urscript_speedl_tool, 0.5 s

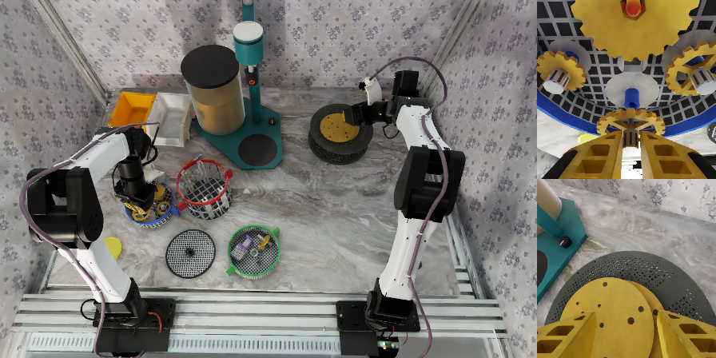R 241 751 642, -55 63 55, 81 23 54, 43. L -375 819 356, -13 94 -32, 94 1 -33, 10. Camera 877, -1 88 48, 100 2 0

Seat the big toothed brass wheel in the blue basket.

speedl(in_tool([0.000, 0.000, 0.000, 0.00, 0.00, 0.00]), a=5) # right
rq_move(134) # right
speedl(in_tool([0.002, 0.002, 0.007, -0.01, 0.00, 0.02]), a=5) # left
rq_move(255) # left
